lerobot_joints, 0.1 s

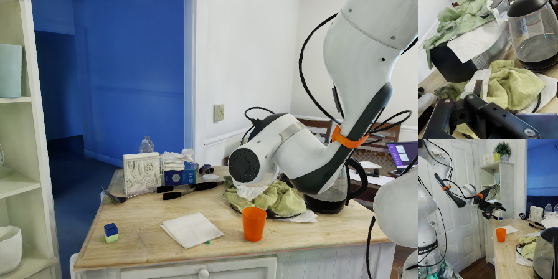R joints -46 -21 41 -159 -82 124 -13, 376 -248 221, 12 -95 -29, -91 1 -42, 88. Camera 85 557 493, 56 -80 -22, -82 -57 2
{"j1.pos": -46.5, "j2.pos": -20.8, "j3.pos": 41.1, "j4.pos": -158.7, "j5.pos": -82.4, "j6.pos": 123.6, "j7.pos": -12.8, "grip.pos": 100}

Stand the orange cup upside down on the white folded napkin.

{"j1.pos": -45.8, "j2.pos": -14.2, "j3.pos": 48.8, "j4.pos": -162.6, "j5.pos": -91.3, "j6.pos": 116.8, "j7.pos": -5.3, "grip.pos": 100}
